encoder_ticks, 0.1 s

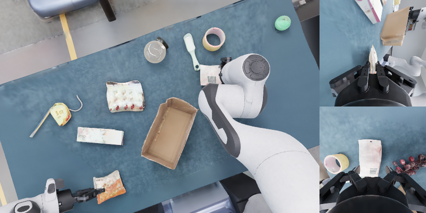R joints -136 -28 138 -126 31 150 41, 576 -246 82, 11 -5 -99, -96 26 -12, 85. L joints 29 23 12 -137 -38 102 32, 297 348 68, -13 -85 -52, -3 -52 86, 14. Camera 483 48 952, 7 -3 -100, -30 -95 0
506,1725,3622,615,2395,3758,2514,85,2380,2307,2187,491,1620,3209,2410,14

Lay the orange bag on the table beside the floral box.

477,1708,3649,635,2427,3761,2507,85,2395,2345,2177,507,1589,3213,2455,14
